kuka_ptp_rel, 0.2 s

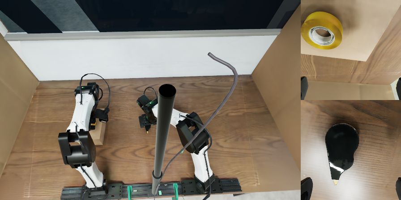R joints 35 119 89 -52 5 26, 352 -11 66, 16 1 -99, 17 -99 1, 92. L joints 3 102 92 -85 -22 83, 304 328 193, -9 38 -92, -98 -17 3, 92. Camera -119 28 1008, 56 -4 -83, -5 -100 1

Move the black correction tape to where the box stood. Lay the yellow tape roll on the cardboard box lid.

R: PTP_REL {A1 0.13, A2 -1.22, A3 0.00, A4 -1.38, A5 0.17, A6 0.13}
R: GRIP(92.8)
L: PTP_REL {A1 0.08, A2 0.17, A3 0.25, A4 -0.14, A5 -0.03, A6 0.05}
L: GRIP(92.7)
